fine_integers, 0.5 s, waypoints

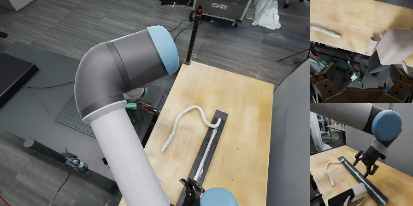R 443 -210 166, -58 29 -76, -4 -94 -34, 85. Camera 379 -268 845, -20 47 -86, 91 40 0
44330,-21026,16635,-26632,-978,8706,8451

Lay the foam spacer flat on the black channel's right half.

42828,2046,14064,-27736,-8306,7065,8500
